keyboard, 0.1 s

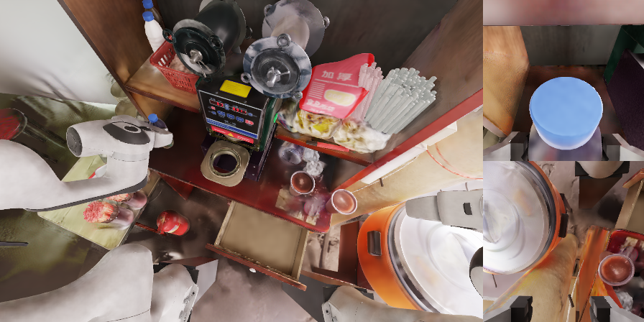R 486 480 85, 15 98 16, -98 14 12, 45. L -310 598 415, 29 71 64, 91 0 -41, 52. Camera 991, 0 91 42, 100 0 0

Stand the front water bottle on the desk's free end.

L> d3 f11 w10 x4
